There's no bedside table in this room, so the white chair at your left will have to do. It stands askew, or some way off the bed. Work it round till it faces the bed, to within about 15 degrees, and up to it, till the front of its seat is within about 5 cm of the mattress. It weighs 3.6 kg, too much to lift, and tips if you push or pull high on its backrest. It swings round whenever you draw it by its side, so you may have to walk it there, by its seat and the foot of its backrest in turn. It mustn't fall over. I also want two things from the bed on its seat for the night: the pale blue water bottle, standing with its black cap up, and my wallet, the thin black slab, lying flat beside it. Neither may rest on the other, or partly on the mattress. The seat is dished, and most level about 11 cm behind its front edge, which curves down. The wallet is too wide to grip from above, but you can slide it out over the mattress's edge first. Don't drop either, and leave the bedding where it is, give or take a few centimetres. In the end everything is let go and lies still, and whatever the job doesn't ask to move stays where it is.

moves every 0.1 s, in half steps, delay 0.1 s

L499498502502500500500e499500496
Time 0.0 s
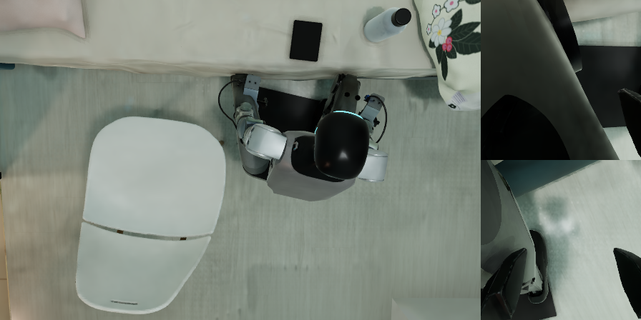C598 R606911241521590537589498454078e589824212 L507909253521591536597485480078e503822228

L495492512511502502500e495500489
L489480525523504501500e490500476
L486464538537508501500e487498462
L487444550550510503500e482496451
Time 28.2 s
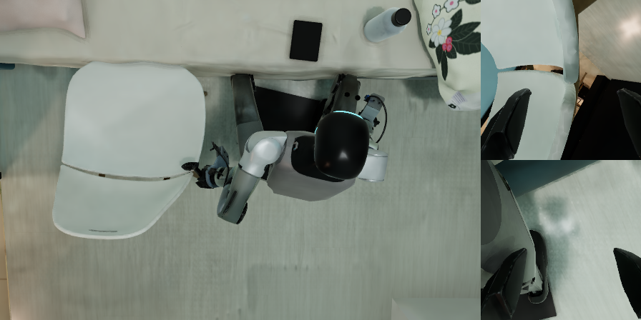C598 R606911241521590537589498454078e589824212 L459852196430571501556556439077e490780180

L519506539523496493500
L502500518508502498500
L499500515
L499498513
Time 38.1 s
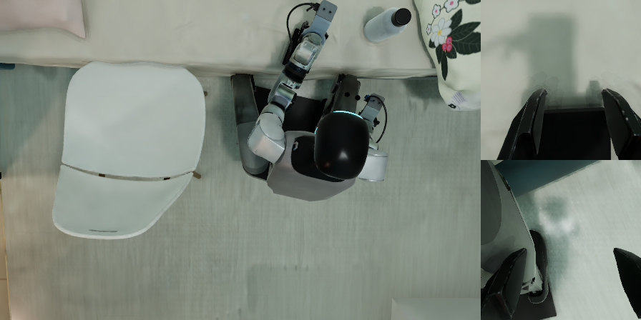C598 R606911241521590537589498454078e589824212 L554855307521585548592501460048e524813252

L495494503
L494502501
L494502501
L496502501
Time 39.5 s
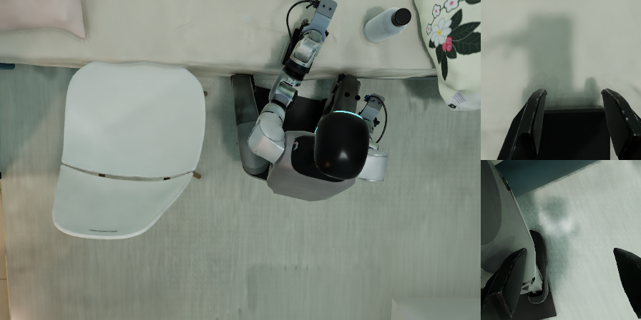C598 R606911241521590537589498454078e589824212 L552854308519586548592501462048e523812253

L425498532530498540500e471512492
L413488539539502550500e465514490
L405478541547506559500e460516487
L406466537553512566500e451518483
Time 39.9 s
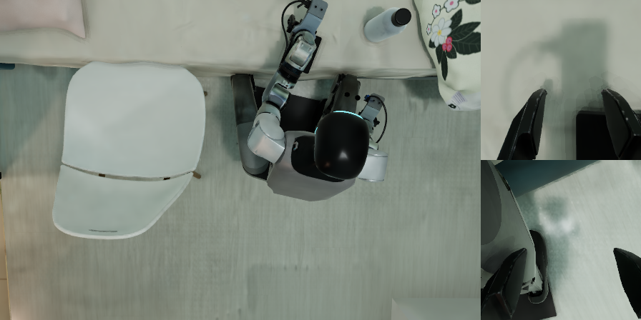C598 R606911241521590537589498454078e589824212 L538854313499579561589528465048e519814252

L417452530558518571500e445516478
L440444516560526570500e443514475
L465444500559534568500e439512469
L492446483556544565500e436508466
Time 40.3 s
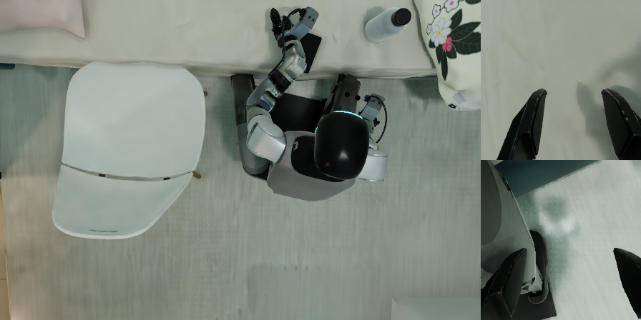C598 R606911241521590537589498454078e589824212 L522847316479546586559577474048e507817246

L517456461553552557500e436502464
L537468438546560549500e435498460
L552482414538564538500e437492459
L560492396530566530500e441488458
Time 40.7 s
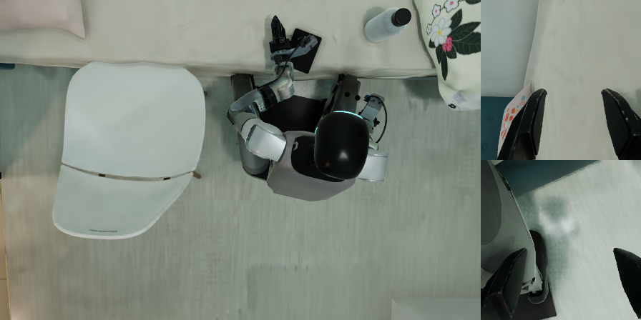C598 R606911241521590537589498454078e589824212 L524843308496520598526595482048e496817241

L558500381521564520500e446484461
L553506375513560511500e450482462
L542506375505554505500e457480467
L534504381502546500500e462480470
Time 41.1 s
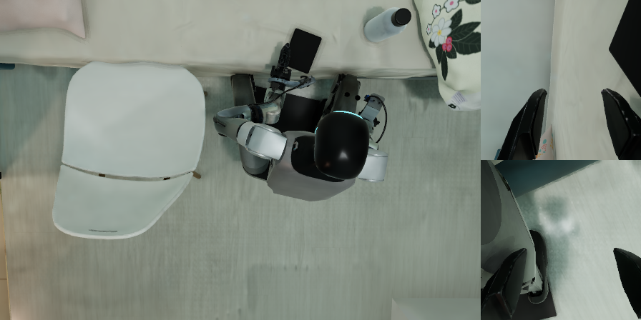C598 R606911241521590537589498454078e589824212 L533844288531511594508599486048e486814234

L525502396498538499500e469482474
L518500418497528497500e477486481
L509498444497518497500e485490487
L505498470500510498500e492494492
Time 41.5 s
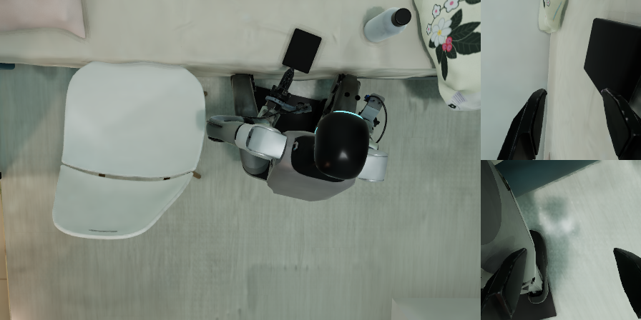C598 R606911241521590537589498454078e589824212 L537844271551512585506598483048e481811231

L501500485
L498500492
L498502492
L496502493
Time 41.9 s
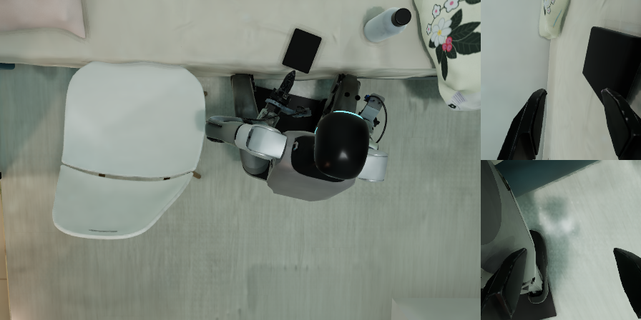C598 R606911241521590537589498454078e589824212 L537844270552511585506598483048e481811230

L498502492
L499502494
hold
hold
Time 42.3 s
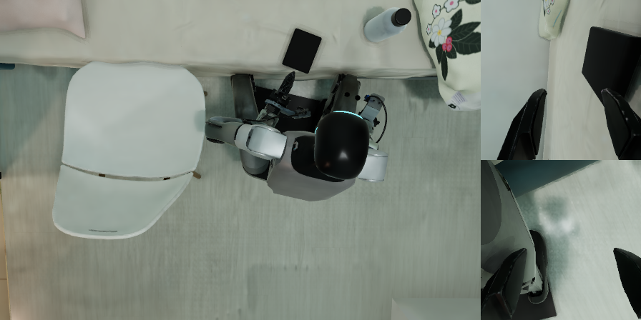C598 R606911241521590537589498454078e589824212 L537844270553512584506598483048e480811230

hold
hold
L504508499499500502500e504504501
L510528500498502509500e515512505
L519552502498504517500e529522508
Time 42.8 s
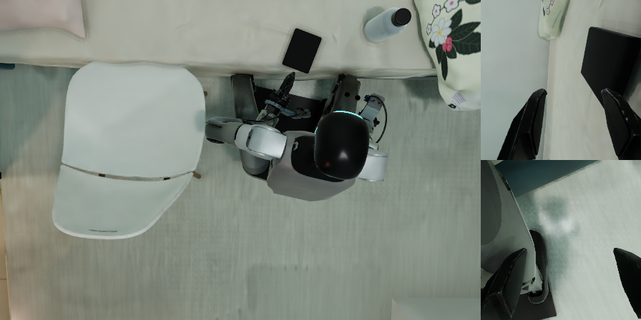C598 R606911241521590537589498454078e589824212 L538845269553512584505598483048e482812230

L521570503497506523500e537526510
L519568504496506526500e537524510
L513552503497504521500e527516508
L504528501496502511500e514508505
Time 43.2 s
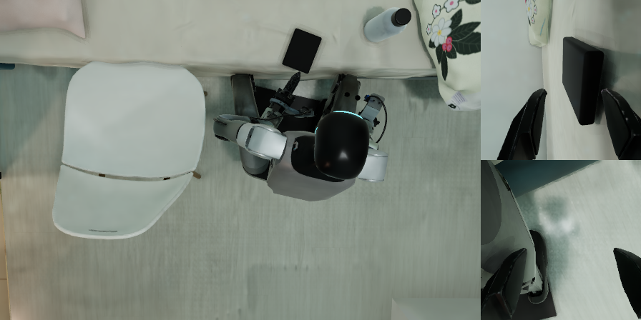C598 R606911241521590537589498454078e589824212 L542855270554520582492598482048e487815231

L498512500
L498504500
hold
hold
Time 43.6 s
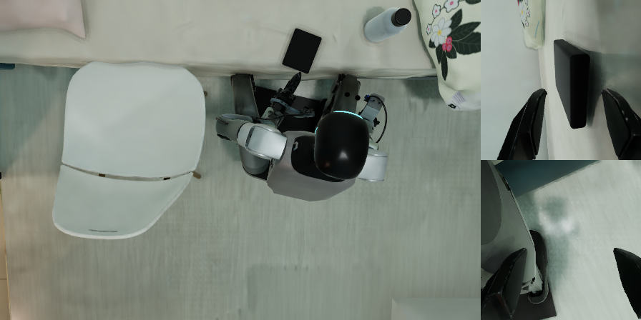C598 R606911241521590537589498454078e589824212 L542856270554521581490598481048e488816232

hold
hold
hold
L511506520e513504511
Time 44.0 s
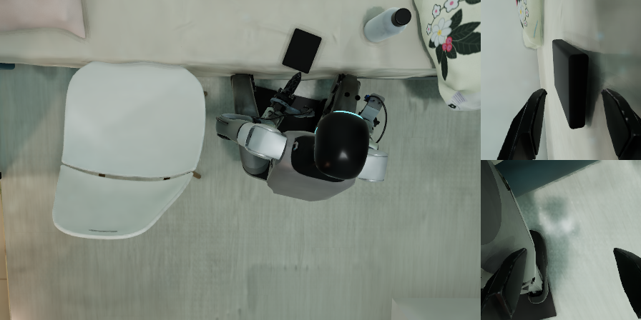C598 R606911241521590537589498454078e589824212 L542857270554522581490598481048e489816232

L534514556e536510532
L541518568e545512541
L523514546e528506524
L504508518
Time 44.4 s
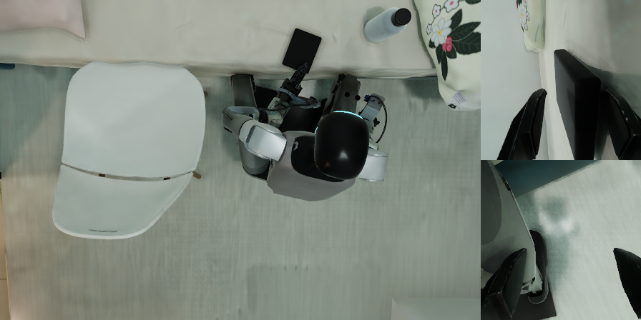C598 R606911241521590537589498454078e589824212 L548858279555521581490598481048e493817237

L499502504
hold
hold
hold
hold
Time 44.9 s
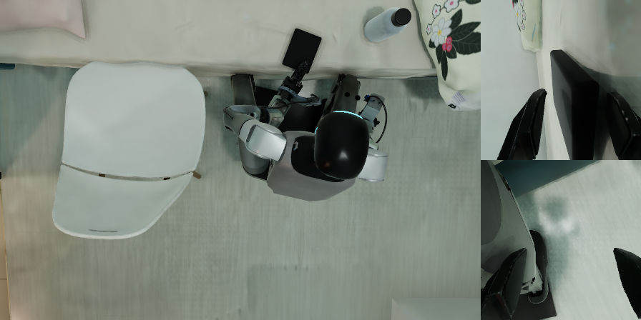C598 R606911241521590537589498454078e589824212 L548859279554522581489598481048e494817238

hold
hold
L500500500500500500460
L500500500500500500460
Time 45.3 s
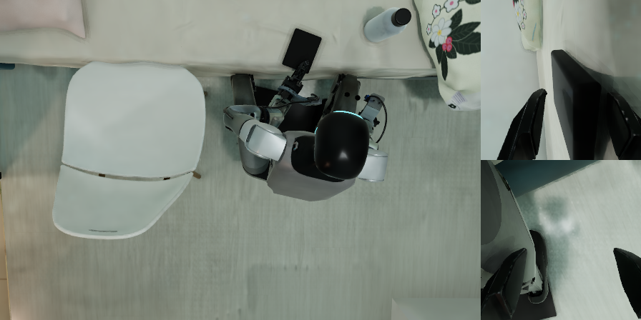C598 R606911241521590537589498454078e589824212 L548859279554522581490598481034e494818237

L500500500502500500466
L500506500499500502480
L498508499499500502480
L500506498497500503480
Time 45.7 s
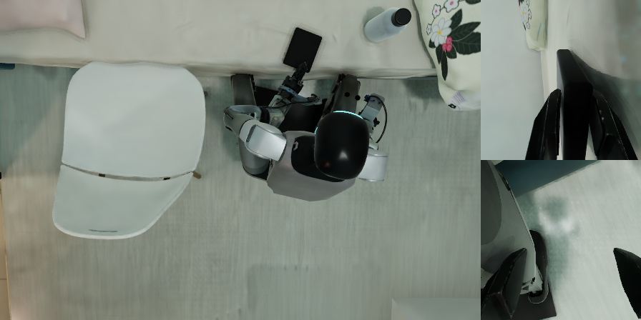C598 R606911241521590537589498454078e589824212 L548857279554519582491598483021e494818238

L500494498
L500482498
L500472498
L498464499
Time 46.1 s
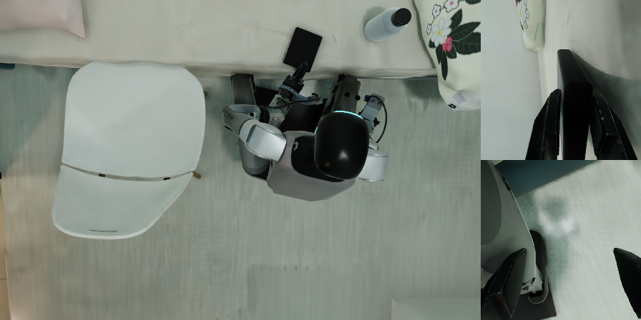C598 R606911241521590537589498454078e589824212 L548855280554522582491598480019e493817238

L498460499504500499482
L500458498504500499482
L502454501505502497482
L505448503509502496490
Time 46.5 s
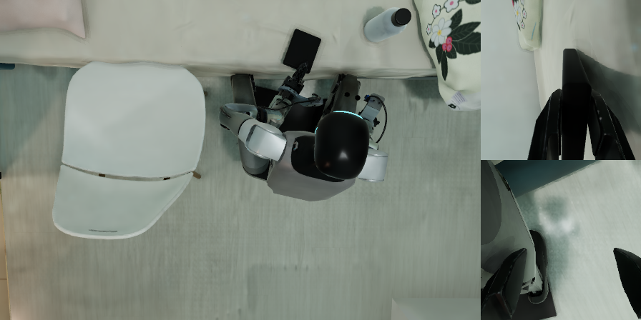C598 R606911241521590537589498454078e589824212 L548853278553526580488596477018e490815239

L505456505511502495490
L505468505511500495490
L504476507511500495490
L504478507511500495490
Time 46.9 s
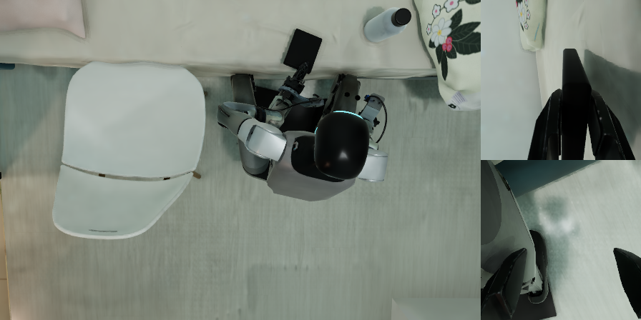C598 R606911241521590537589498454078e589824212 L547850278553526580487596477018e489814240

L506478507509500494490
L506478507509500494490
L505482505507500494490
L501488504505500497490
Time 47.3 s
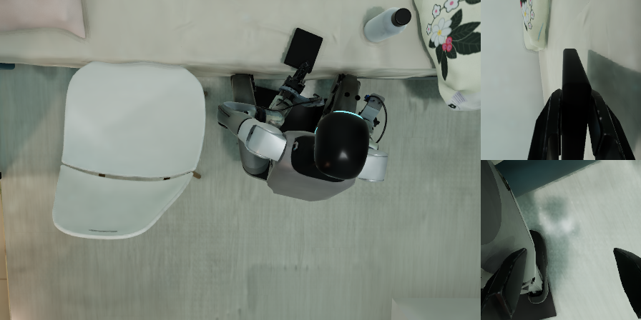C598 R606911241521590537589498454078e589824212 L548848279554523581489597479018e489814240

L501494504
hold
hold
hold
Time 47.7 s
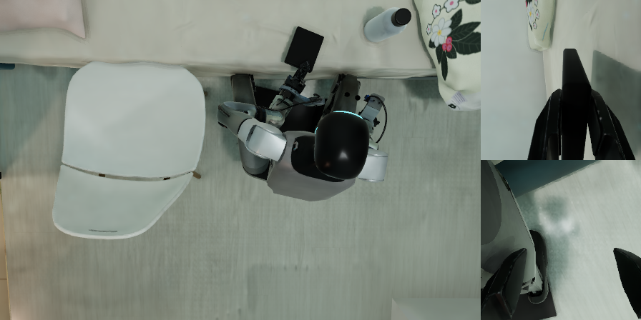C598 R606911241521590537589498454078e589824212 L548847279554521581490598481018e489814240

hold
L491502504500496502490e498500499
L471504517500486502490e495498495
L442506534499472502490e487498489
L407510551495456503490e482496484
L374510559497442503490e477494479
L347506557497432505490e476492475
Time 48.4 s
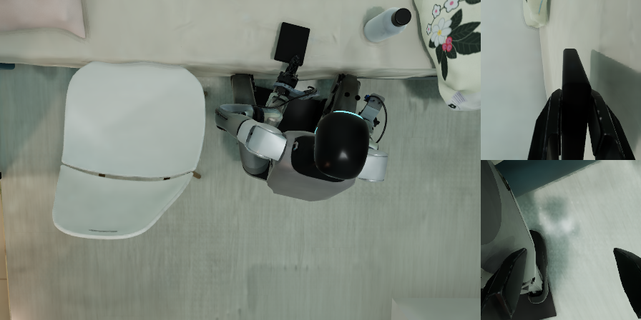C598 R606911241521590537589498454078e589824212 L537848285538523590492597478018e487814238

L327504549497426507490e473490473
L311496536500424508490e471486472
L306488521502424510490e471484472
L308480504503426512490e471482474
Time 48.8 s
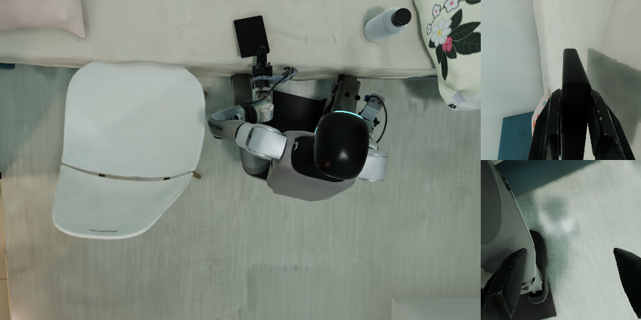C598 R606911241521590537589498454078e589824212 L504848293490524597499597476018e482811232

L320474493505432511490e474480475
L340470482504440509490e477480479
L365470478506448509490e479482482
L396474479504460507490e485486487
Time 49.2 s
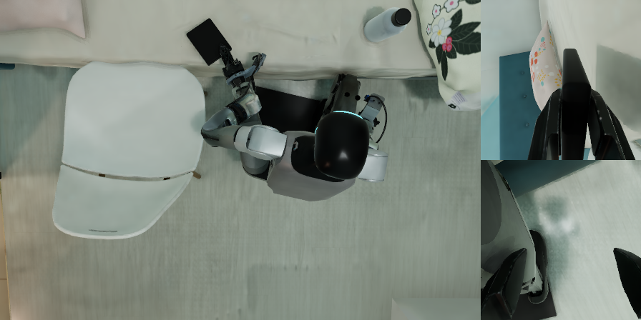C598 R606911241521590537589498454078e589824212 L476844291454520587501598478018e478809228

L433482485503474505490e490490492
L463490490501486504490e493494496
L483494496500494502490
L487498497
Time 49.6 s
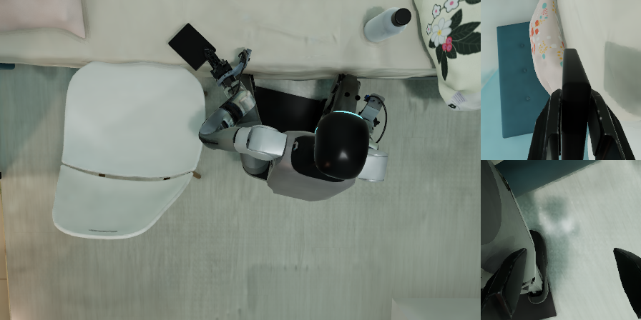C598 R606911241521590537589498454078e589824212 L469842289445518582502598480018e477808227

L489498498
L491498498
L491498498
L493500497
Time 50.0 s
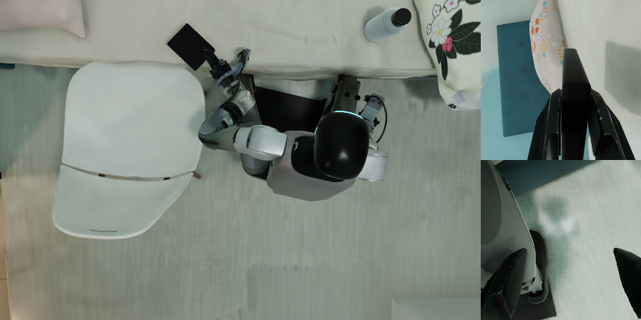C598 R606911241521590537589498454078e589824212 L468842289445518581502598480018e477807227

L496500499
hold
hold
hold
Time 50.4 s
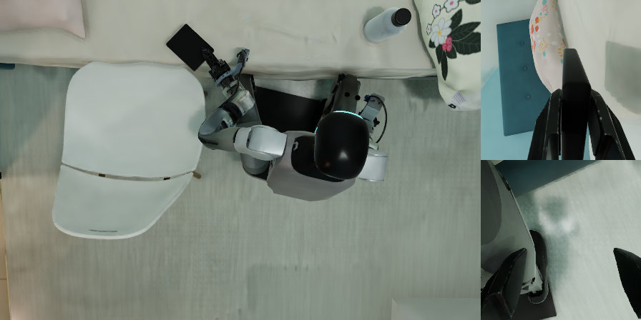C598 R606911241521590537589498454078e589824212 L467842289444518581502598480018e476807227

L491502496498496499490e498498499
L470508485493486496490e495494495
L441516469488474491490e490490492
L417524452484460485490e487484489
L400526435483448479490e484480485
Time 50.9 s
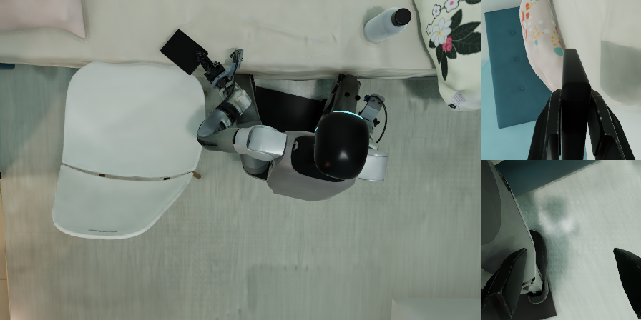C598 R606911241521590537589498454078e589824212 L458844284435525572508596474018e475805225

L398524423483440473490e482476486
L404518416486438468490e480472484
L417514417492438465490e482470484
L432508421498440466490e482472486
